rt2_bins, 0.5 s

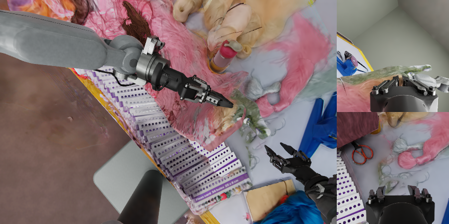R 517 -147 107, 28 48 -83, 83 -56 -4, 61. L 413 102 354, 36 -93 11, -59 -14 80, 11. Camera 264 148 760, 8 9 -99, 74 -68 0

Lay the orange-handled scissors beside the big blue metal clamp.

0 124 181 117 137 121 172 123 128 128 128 128 128 128 255
